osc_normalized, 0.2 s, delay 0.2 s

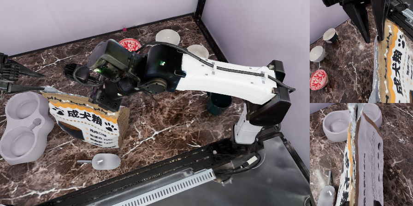R 220 37 308, 34 64 -69, 87 -49 -2, 26. L 278 156 354, -12 -84 -53, -86 36 -37, 29. Camera -72 -34 790, 41 -15 -90, -32 -95 1

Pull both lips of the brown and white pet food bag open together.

[0.006, -0.003, -0.003, 0.002, 0.003, -0.007, 0.44, -0.001, -0.011, 0.003, 0.007, -0.003, -0.007, 0.36]
